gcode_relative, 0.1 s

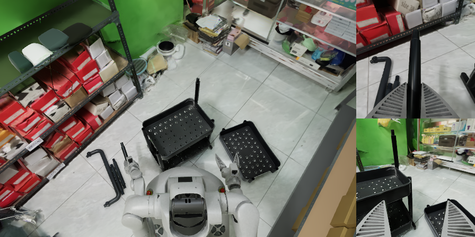R 338 -267 529, 93 -1 -38, -2 -100 0, 119. L 434 441 232, 61 41 -67, 41 -90 -18, 25. Camera -138 21 1786, 52 1 -85, -3 -100 -3

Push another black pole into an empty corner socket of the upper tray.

T1 G91 G1 X0.0 Y0.0 Z0.0 A0.0 B0.0 C0.0 S119.5
T2 G91 G1 X6.9 Y-11.9 Z25.1 A4.5 B-1.8 C-3.8 S0.0
